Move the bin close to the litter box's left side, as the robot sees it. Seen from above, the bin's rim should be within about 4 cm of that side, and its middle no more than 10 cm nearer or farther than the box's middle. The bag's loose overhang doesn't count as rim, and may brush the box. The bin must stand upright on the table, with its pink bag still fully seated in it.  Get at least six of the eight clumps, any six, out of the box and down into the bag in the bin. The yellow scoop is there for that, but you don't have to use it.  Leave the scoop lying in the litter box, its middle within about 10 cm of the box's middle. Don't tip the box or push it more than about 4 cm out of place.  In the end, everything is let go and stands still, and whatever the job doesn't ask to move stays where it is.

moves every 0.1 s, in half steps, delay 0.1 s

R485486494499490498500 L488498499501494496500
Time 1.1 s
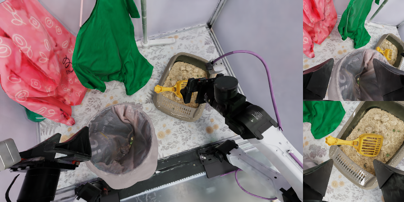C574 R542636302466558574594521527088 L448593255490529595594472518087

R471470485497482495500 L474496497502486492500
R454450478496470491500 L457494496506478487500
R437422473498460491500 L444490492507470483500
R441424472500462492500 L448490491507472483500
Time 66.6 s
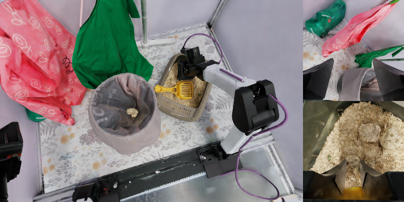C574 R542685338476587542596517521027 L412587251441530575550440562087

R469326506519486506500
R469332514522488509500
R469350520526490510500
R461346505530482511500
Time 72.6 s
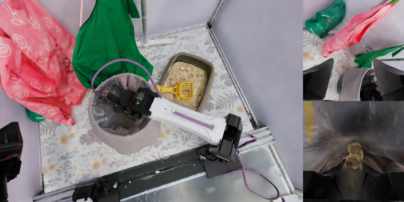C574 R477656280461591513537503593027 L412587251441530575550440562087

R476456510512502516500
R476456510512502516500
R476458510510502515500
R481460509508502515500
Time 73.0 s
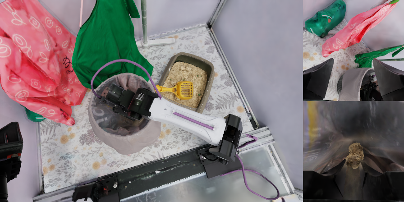C574 R476656280460591514537502593027 L412587251441530575550440562087

R485460508507502512500
R490462507507502512500
R494466505505502510500
R498472501504500507500
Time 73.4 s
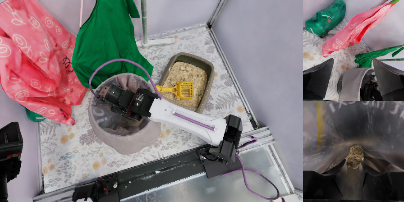C574 R474653281457589517538501592027 L412587251441530575550440562087

R500484500
hold
R501508498
R501510498
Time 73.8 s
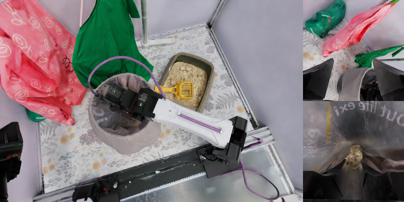C574 R474650281454587519538500592027 L412587251441530575550440562087

R501508498
R501508498
R502508499
R502508501
R502508501
R502508501
R502508501
R502508501499500498515
R502508499499500498515
R502508501499500498513
R502508501
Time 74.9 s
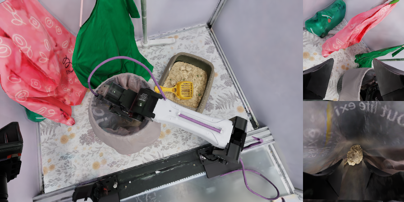C574 R474650281454587519538500592040 L412587251441530575550440562087

R502508499
R501508498
R502506501
R502480501501500504500
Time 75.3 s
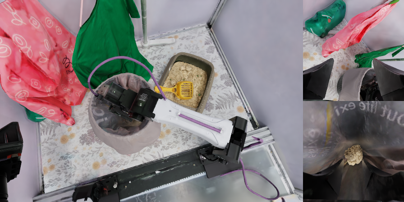C574 R474650281454587519538500592041 L412587251441530575550440562087

R502452501504500509500
R501406502507500519500
R503360503511500528500
R514324510515504536500
R519350508512504529500
R530348511512508529500
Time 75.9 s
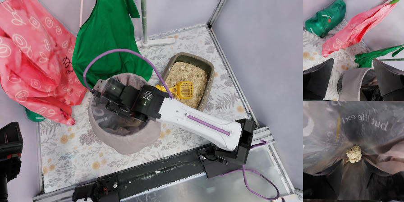C574 R472636282446582522538500592041 L412587251441530575550440562087

R552362530510518524500
R573366550510528524500
R588380563508536521500
R594392563507538519500
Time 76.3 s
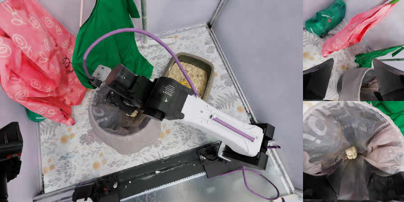C574 R476619286439574529543500590041 L412587251441530575550440562087

R589406557506538516500
R566432538503528511500
R569450541502530509500
R574458545502534509500
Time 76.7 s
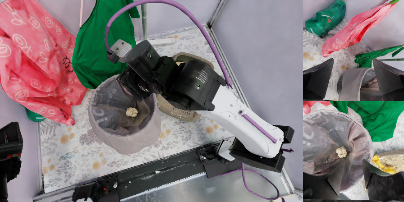C574 R486609295440570540556501583041 L412587251441530575550440562087

R585456552503538511500
R595464559505544512500
R595478559505546512500
R584492554503542511500
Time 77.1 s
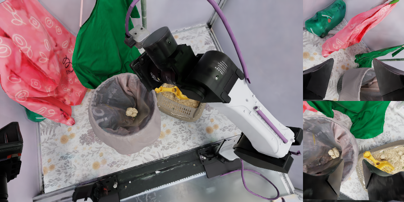C574 R497606303446569549569502572041 L412587251441530575550440562087

R572502559506542514500
R565512563508542515500
R564514560508542515500
R559516561511542518500
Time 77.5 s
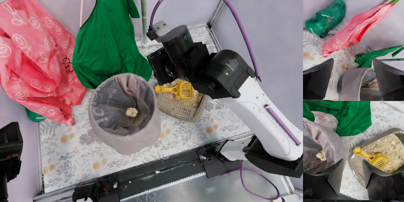C574 R508612310456570557581503558041 L412587251441530575550440562087

R557520561513542518500
R558528559513542518500
R540508547514532517500
R538510549514532517500
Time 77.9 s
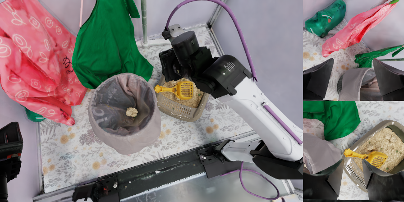C574 R517621316466570563590505543041 L412587251441530575550440562087

R538518549516532517500
R547536551514538515500
R543524544513532512500
R540520547514534515500
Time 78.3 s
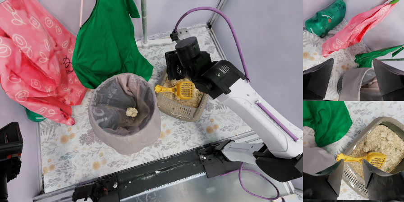C574 R522629321473569568595506532041 L412587251441530575550440562087

R542522550516534515500
R551538553514538515500
R543524544513532512500
R543522546515532513500
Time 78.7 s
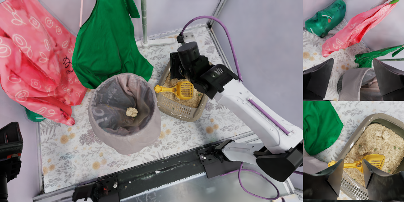C574 R528638326481568571598508519041 L412587251441530575550440562087

R542526550515534513500
R551548553513538512500
R546540543510532509500
R543546546510532509500
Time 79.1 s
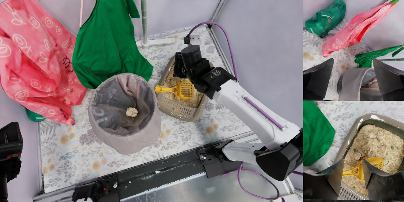C574 R533644331488565575599511507041 L412587251441530575550440562087

R542552548510532509500
R549564552510536509500
R545554545508532507500
R539554545508528507500
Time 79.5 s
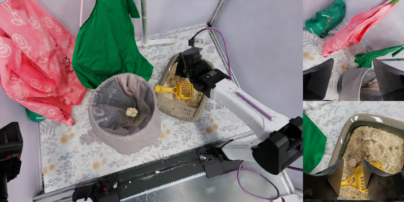C574 R538654336496565576599513495041 L412587251441530575550440562087

R531546544510524507500
R531548544510522507500
R534550539509520505500
R530536532507518504500
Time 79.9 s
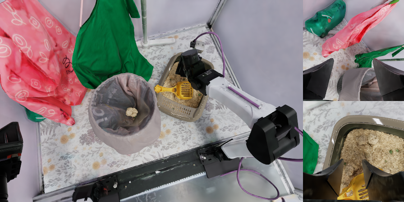C574 R541662340501564577598514487041 L412587251441530575550440562087

R523526528510514503500
R519520527510512503500
R519520522508512502500
R522522519506510502500
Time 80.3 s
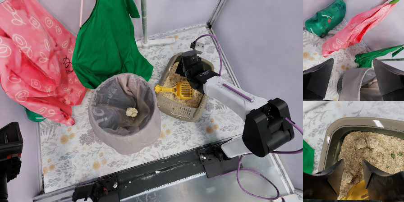C574 R542667344502563577598515485041 L412587251441530575550440562087

R522522517506510502500
R522520517506510502500
R521520514504510501500
R519518512504510501500
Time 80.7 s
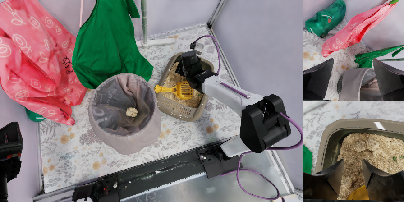C574 R543670345503563578597516483041 L412587251441530575550440562087

R520512510504508501500
R519506508504508501500
R519504508504508501500
R519506506504508501500
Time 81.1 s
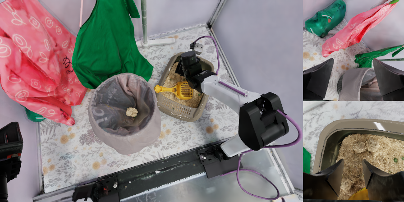C574 R543671346503563578597516483041 L412587251441530575550440562087

R519506506504508501500
R518506503504508501500
R512504501502506501500
R504500501
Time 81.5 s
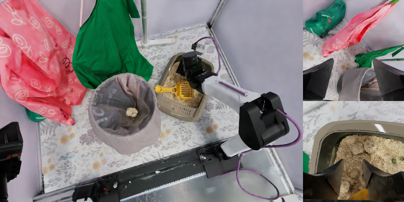C574 R545672347505562578597517481041 L412587251441530575550440562087

hold
hold
hold
hold
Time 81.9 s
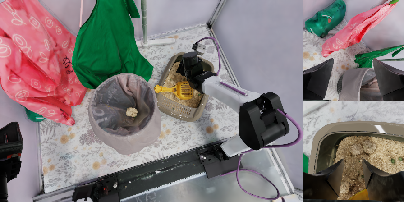C574 R545672347506561579596517480041 L412587251441530575550440562087

R500514506
R500528513
R501542519
R502544521
R500536523
R496526522
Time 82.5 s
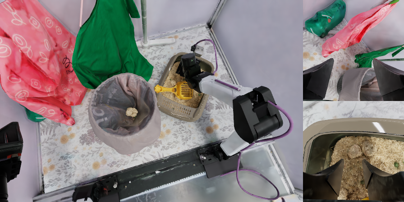C574 R546679349507563578596516478041 L412587251441530575550440562087

R494514519
R495508517
R495504517504496501500
R495506517
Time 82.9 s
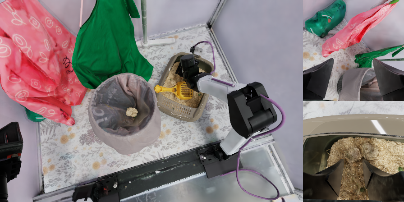C574 R546683351508562578596516477041 L412587251441530575550440562087

R493510517
R493510517
R494508513
R496510507498494499500
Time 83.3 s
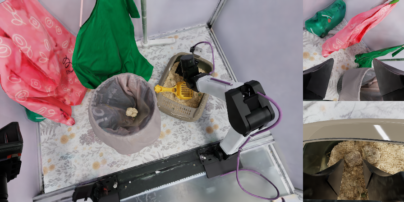C574 R546684353508560580596518478041 L412587251441530575550440562087

R497510503496494499500
R496510501494494498500
R496510499494494498500
R496510499494494498500
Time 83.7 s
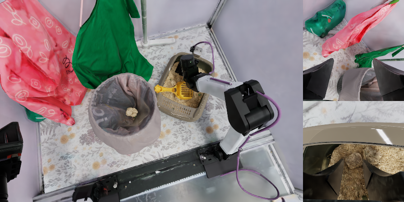C574 R546684353507559580596518478041 L412587251441530575550440562087

R496510499494494498500
R497510497494494498500
R497510495494496498500
R498510491494498498500
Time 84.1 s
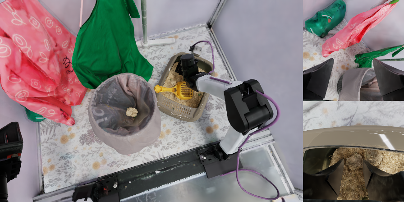C574 R546684354506559580596518479041 L412587251441530575550440562087

R500510492494498498500
R500508492
R500508492
R502508492
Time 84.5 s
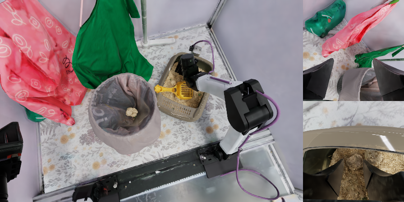C574 R546684354506560580596517480041 L412587251441530575550440562087

R502508492496500499494
R502508492496500499494
R502508492496500499488
R498506493498500501488
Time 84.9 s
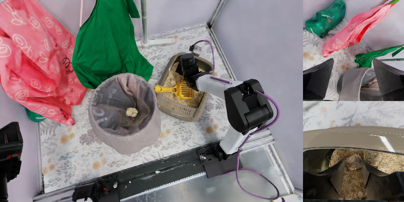C574 R546684354507560580597516480035 L412587251441530575550440562087

R498506493498500501488
R495506494498500501488
R495506494498500501494
R497506495498500501494
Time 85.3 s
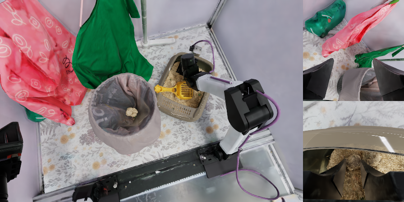C574 R547684354507560580597516480030 L412587251441530575550440562087

R499490496498500501494
R499474496498500501504
R498452485
R497428476
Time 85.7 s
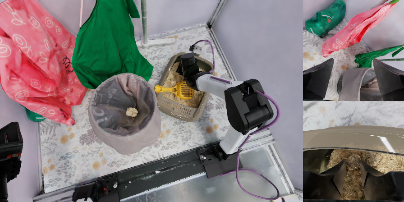C574 R546684354507561579597516479030 L412587251441530575550440562087

R488388461502496501500
R479348456508492500500
R475352480518492503500
R459336482524486505500
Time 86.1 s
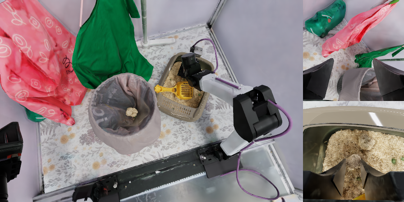C574 R546678345506569572597512481030 L412587251441530575550440562087

R453334484524480503500
R459360492522482502500
R445340490526474503500
R438328484527468502500
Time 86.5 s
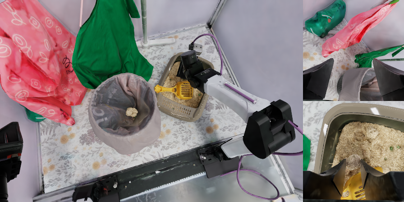C574 R541666338500570571599512489030 L412587251441530575550440562087

R450352492525474501500
R440338484527468502500
R440334476524464503500
R453358484524472503500
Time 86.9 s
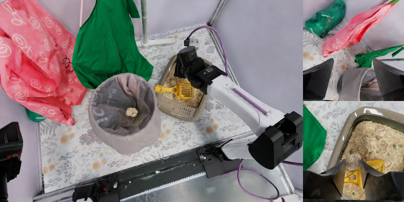C574 R534653333491570570599511503030 L412587251441530575550440562087

R444342477526466503500
R443334469526464503500
R452354480524470503500
R446340472526466505500
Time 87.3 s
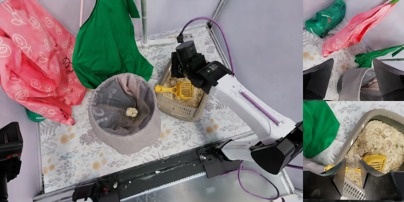C574 R526641328480571568598509519030 L412587251441530575550440562087

R446340463524464505500
R458362471522470504500
R444356465524464505500
R438368455518460501500
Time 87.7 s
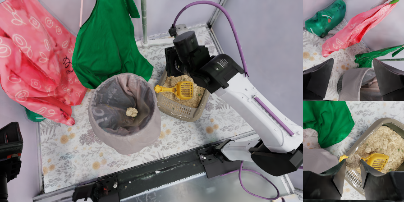C574 R519625322469569565594509534030 L412587251441530575550440562087

R422370440517452499500
R408372431518446501500
R414404429517450499500
R425430434515454498500
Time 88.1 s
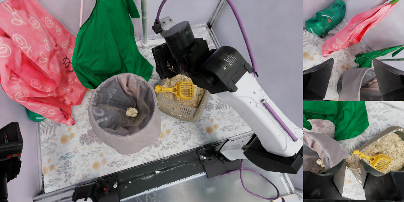C574 R507611312456569557583508555030 L412587251441530575550440562087

R437444446515462500500
R437456450516464503500
R431460453517464505500
R427462451519464508500
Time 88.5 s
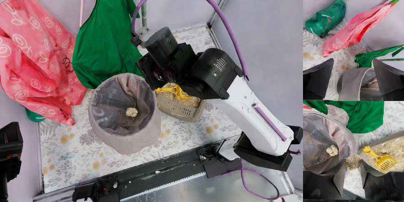C574 R497610301450574546571505570030 L412587251441530575550440562087

R422470454518464509500
R423478457518464511500
R424484459518466511500
R438478476519474514500
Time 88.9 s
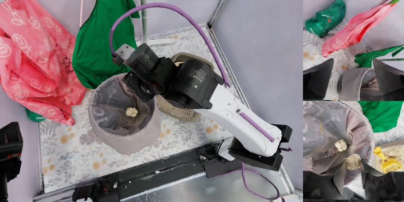C574 R489614291446577535558504581030 L412587251441530575550440562087

R437496481515476513500
R435510487514478510500
R428522483514476510500
R434508489515480513500
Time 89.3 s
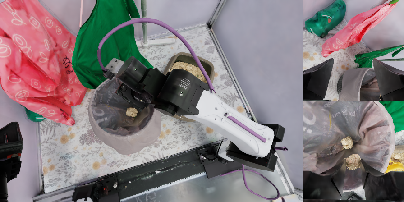C574 R484620285446580527549503587030 L412587251441530575550440562087

R440514493513484512500
R445518503513486512500
R444534505512488510500
R448522506512488510500
